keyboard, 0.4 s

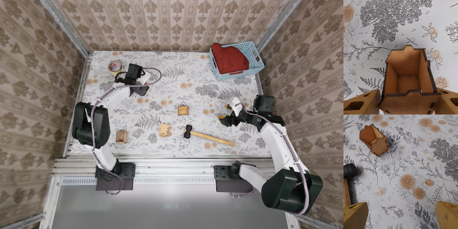R 265 708 262, -62 66 43, 59 2 81, 65. L -178 778 447, 2 87 50, 83 26 -49, 51. Camera 850, 1 94 33, 100 -1 0

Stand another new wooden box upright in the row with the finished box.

L> a71 r9 w4 i19 q14 l13 x11
